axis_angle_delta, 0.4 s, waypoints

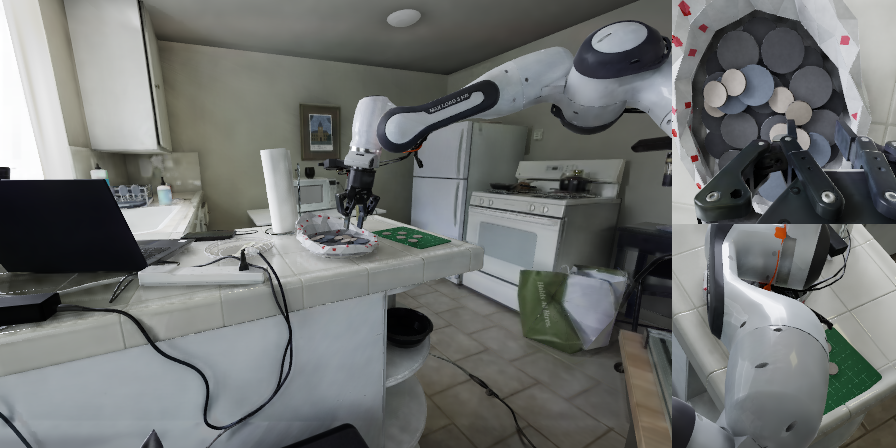R 733 60 59, 17 4 -98, -36 -93 -10, 42. Camera 230 694 237, 65 -73 -21, -75 -67 -2

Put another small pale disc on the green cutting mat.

position: 1.5 1.0 -1.1; rotation: -0.37 -0.91 0.18 0.6; gripper: 4.1
